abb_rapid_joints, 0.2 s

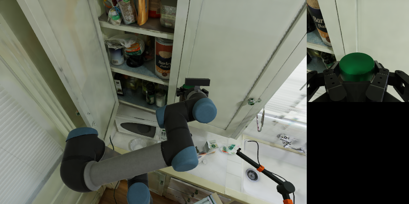R joints -285 -118 94 -81 -32 -72, 368 260 760, 35 79 -51, 91 -41 0, 61. Camera -5 -200 1322, 25 60 -76, 93 -37 1
MoveAbsJ [-284.6,-118.0,94.0,-81.5,-31.6,-72.0], vmax, fine, tool0;
g_MoveTo 60.9;

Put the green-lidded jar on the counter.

MoveAbsJ [-292.4,-116.5,103.9,-75.7,-29.9,-91.7], vmax, fine, tool0;
g_MoveTo 21.0;
